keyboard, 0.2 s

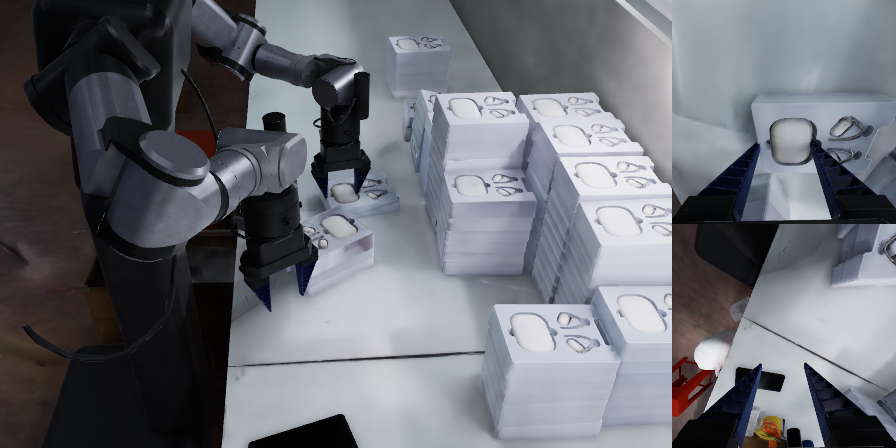R -90 784 783, 1 100 1, 82 -1 57, 63. L 10 901 1247, 0 100 0, 96 0 27, 72. Camera 935, 0 62 78, 100 0 0

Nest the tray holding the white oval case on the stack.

L> r14 s1 x7
